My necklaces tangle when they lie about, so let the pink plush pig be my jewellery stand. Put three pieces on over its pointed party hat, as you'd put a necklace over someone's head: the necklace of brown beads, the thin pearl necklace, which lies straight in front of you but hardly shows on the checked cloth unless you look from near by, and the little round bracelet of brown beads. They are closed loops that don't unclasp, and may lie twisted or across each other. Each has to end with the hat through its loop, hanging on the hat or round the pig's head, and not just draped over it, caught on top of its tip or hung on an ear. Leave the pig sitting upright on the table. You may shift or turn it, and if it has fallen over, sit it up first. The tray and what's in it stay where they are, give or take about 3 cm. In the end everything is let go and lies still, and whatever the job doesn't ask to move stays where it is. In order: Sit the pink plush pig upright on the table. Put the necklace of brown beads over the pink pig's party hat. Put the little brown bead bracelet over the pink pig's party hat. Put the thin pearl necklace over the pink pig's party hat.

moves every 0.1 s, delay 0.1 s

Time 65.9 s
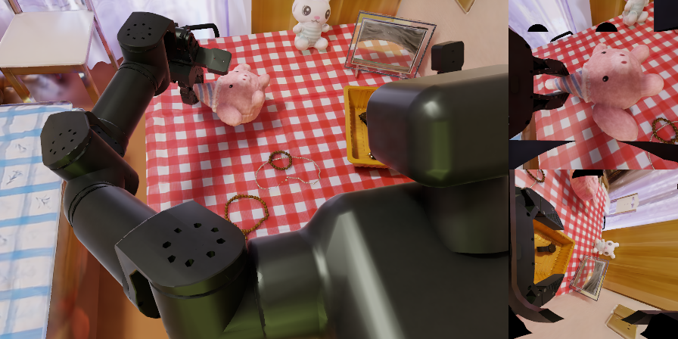C558 R582667415474557578595498533108e622663300 L462684431501591543466540415039e441620324

L513475517516516515490
L517476514516516515490
L518475512516516515490
L521476510515516515490
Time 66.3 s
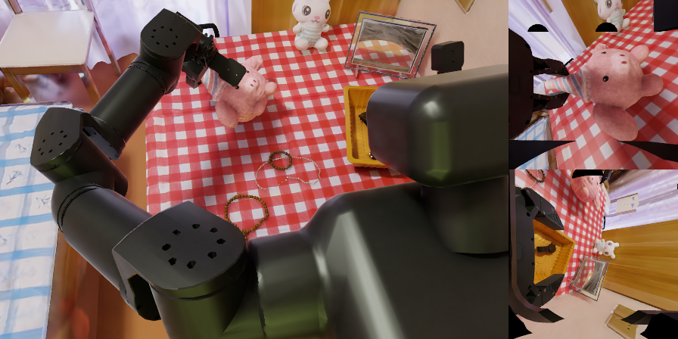C558 R582667415474557578595498533108e622663300 L467674438493577564439547437039e438619321

L521476509515516515490
L524477506516516515490
L524478503516516515490
L527480500515516515490
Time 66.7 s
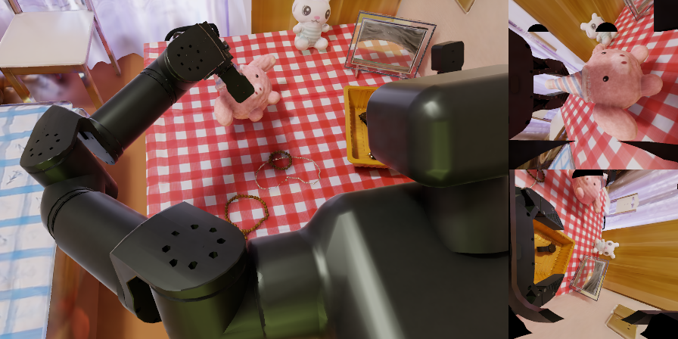C558 R582667415474557578595498533108e622663300 L475663441494557582416542465039e435618319

L527482498515516515490
L529484496515516515490
L528486494515515515490
L529490491515516515490
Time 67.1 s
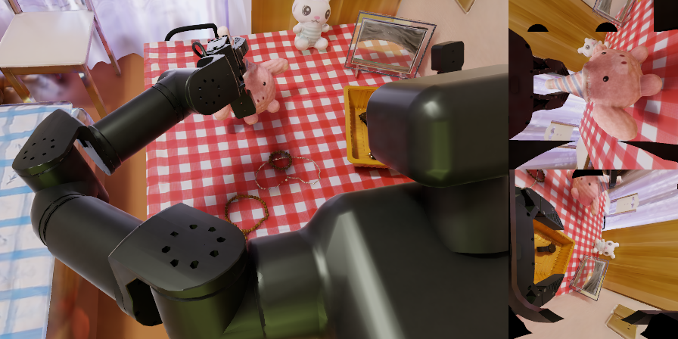C558 R582667415474557578595498533108e622663300 L486656441503536593403525494039e433619316

L529494489514516515490
L526498488513514513490
L525499489513513512490
L513502493506507507490
